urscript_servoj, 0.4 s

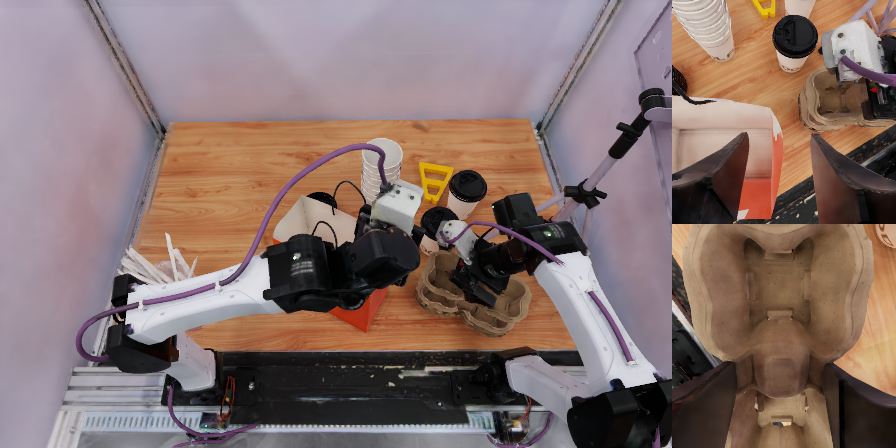R joints 10 60 57 -72 -21 -52, 174 -241 150, 18 39 -90, 90 -43 0, 60. L joints -81 88 101 -51 -42 -31, 164 -62 334, 75 -46 -47, -50 -87 5, 45. Camera -166 22 945, 52 2 -85, 0 -100 -2
servoj([0.1802, 1.0547, 0.9997, -1.2482, -0.3653, -0.9014]) # right
rq_move(78) # right
servoj([-1.4055, 1.5437, 1.7640, -0.8898, -0.7338, -0.5457]) # left
rq_move(121) # left

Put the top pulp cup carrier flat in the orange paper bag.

servoj([0.1788, 1.0421, 1.0045, -1.2469, -0.3669, -0.9024]) # right
rq_move(101) # right
servoj([-1.4082, 1.5722, 1.7806, -0.9364, -0.7354, -0.5493]) # left
rq_move(119) # left
